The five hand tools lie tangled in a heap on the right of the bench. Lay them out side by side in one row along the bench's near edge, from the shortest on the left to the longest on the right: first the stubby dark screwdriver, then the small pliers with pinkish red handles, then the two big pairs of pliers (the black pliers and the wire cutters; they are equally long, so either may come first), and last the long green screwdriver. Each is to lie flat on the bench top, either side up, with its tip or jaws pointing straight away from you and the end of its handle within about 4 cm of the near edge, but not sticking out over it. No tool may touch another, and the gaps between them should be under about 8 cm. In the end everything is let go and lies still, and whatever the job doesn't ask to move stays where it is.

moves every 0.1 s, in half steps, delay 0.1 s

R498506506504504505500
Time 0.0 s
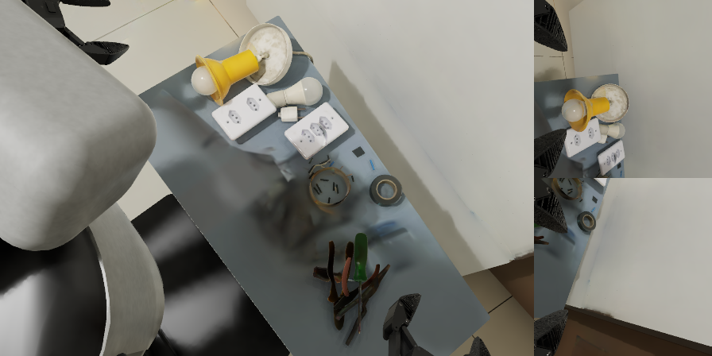C573 R568685258547559565580502440093e467673196 L441685376572561533542499409092e348645286

R495512511508508510500
R488524528515520520500
R483536542523528531500
R475540560530534538500
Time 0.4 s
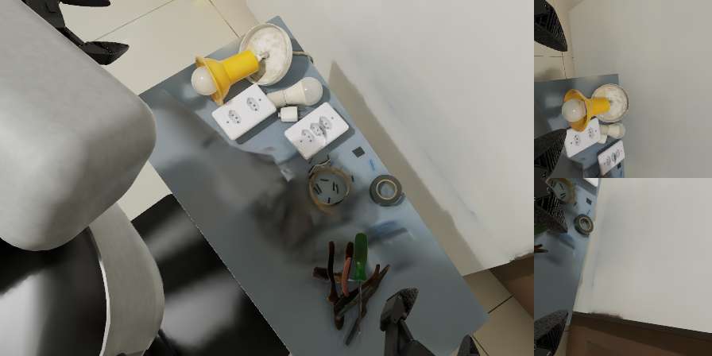C573 R566690261547560564572515433093e466675201 L441685376572561533542499409092e348645286

R476546562532538542500
R472556554518536540500
R463566560511534544500e508498486
R455568561486516534500e547506503
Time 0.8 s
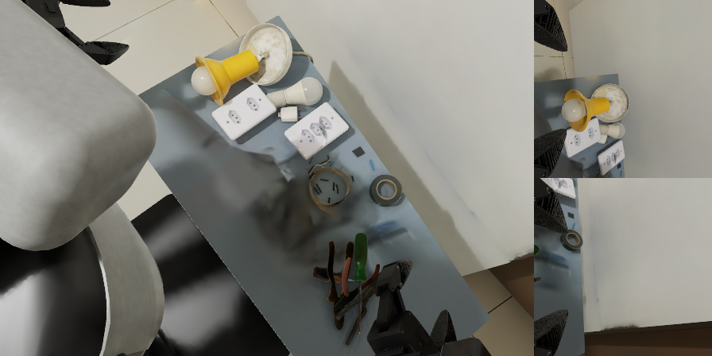C573 R564696270548560565558534426093e467676204 L441685376572561533542499409092e348645286

R454566558464498523500
R457558560443472511500e653494481
R465550561432454503500e701474468
R470550550426442501500e731450482
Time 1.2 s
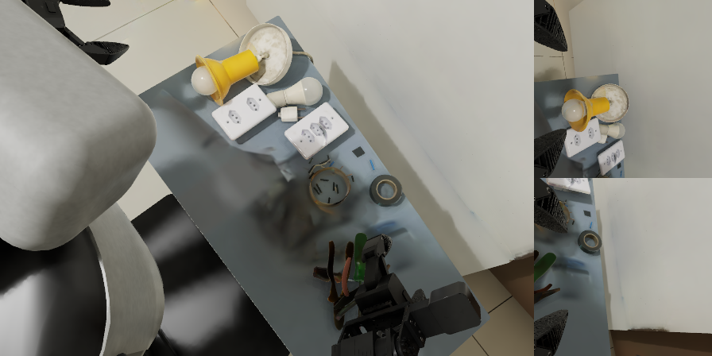C573 R559706279539575554555528421093e480675204 L441685376572561533542499409092e348645286

R471556541420434502500e746424502
R478558531419428504500e746398534
R487556522423430505500e716382572
R495552518433434509500e680370602
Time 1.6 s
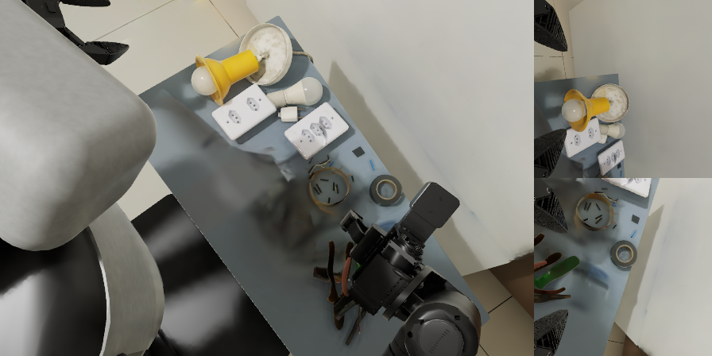C573 R551714290520593532581502442093e515664206 L441685376572561533542499409092e348645286

R496546524440436512500e654348628
R502536521449442513500e620342636
R510530517455446512500e582348644
R520516507465460507500e547380617
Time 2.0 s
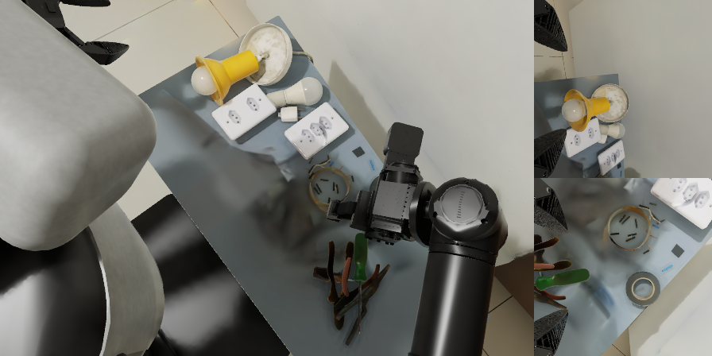C573 R546722295503600509596499473093e539645223 L441685376572561533542499409092e348645286

R520508502475472504500e522416587
R523500499487486498500e508456545
R514498498495496497500
R504500498
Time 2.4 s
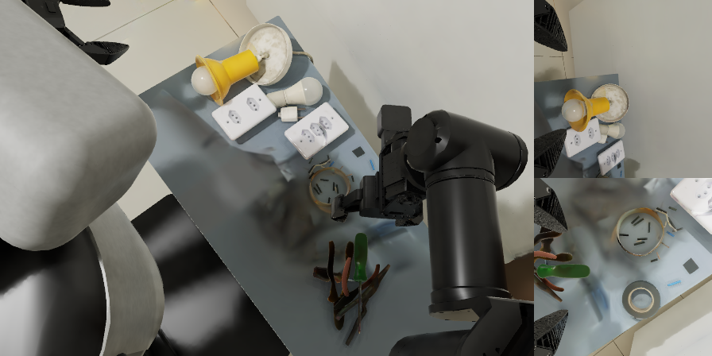C573 R548724297499600493600501493093e545629239 L441685376572561533542499409092e348645286

hold
hold
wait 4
R500504497500500500460
R500508497500500500460
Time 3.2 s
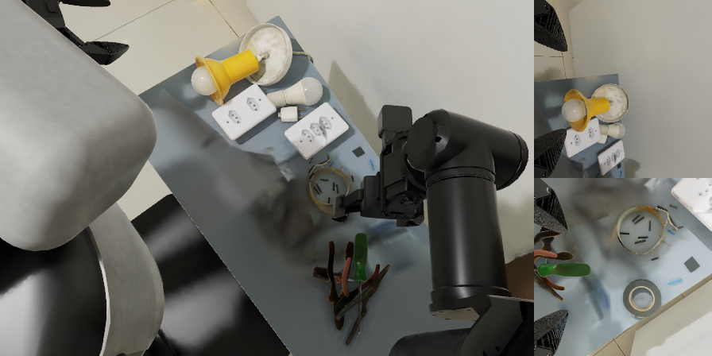C573 R548725296499600493600500493091e545629240 L441685376572561533542499409092e348645286

R498518496500500500460
R496526495499500502469e506486502
R496532492499502502485e505484503
R504532488497502498493
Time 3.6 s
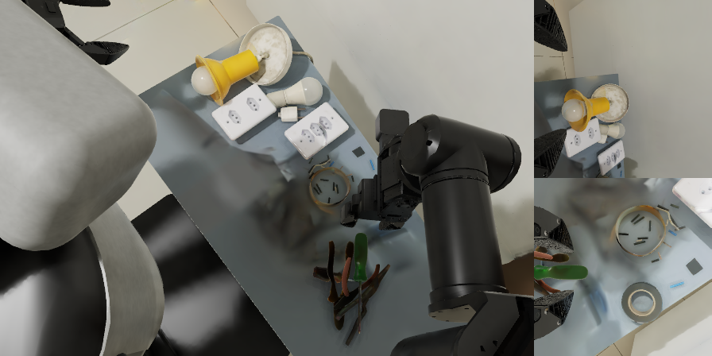C573 R547728296498600493600501493046e545629240 L441685376572561533542499409092e348645286

R501548488
R497562490
R495560489e493508510
R496550492e495504511
